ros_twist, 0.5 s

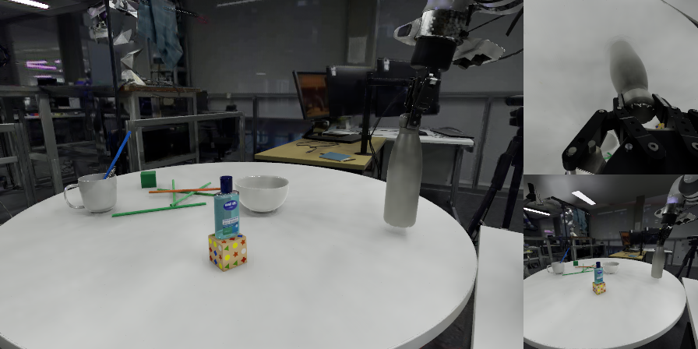R 322 -114 256, 17 8 -98, -39 92 1, 43. Camera 186 601 306, 58 -78 -25, -80 -60 1

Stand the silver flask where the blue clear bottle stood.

twist: {linear: {x: -0.005, y: -0.003, z: -0.037}, angular: {x: 0.00, y: 0.00, z: 0.00}}
gripper: {position: 0.004}
